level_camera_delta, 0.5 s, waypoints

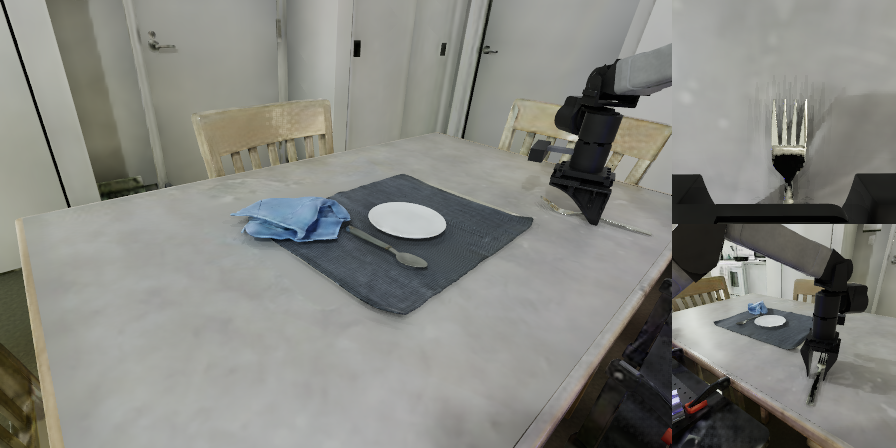R 532 302 645, 2 100 -2, 58 0 82, 38. Camera 314, 2 47 88, 100 -5 0

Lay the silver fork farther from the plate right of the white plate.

R501499502501499503462
